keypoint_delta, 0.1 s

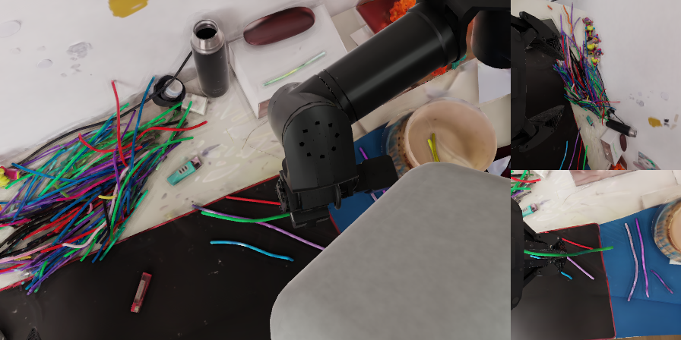R 77 794 124, 0 100 0, 25 0 -97, 6. L -383 689 -69, -5 60 80, 100 -1 7, 92. Camera 905, 0 97 25, 100 0 0

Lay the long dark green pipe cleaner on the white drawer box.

R500500500501500496499500505
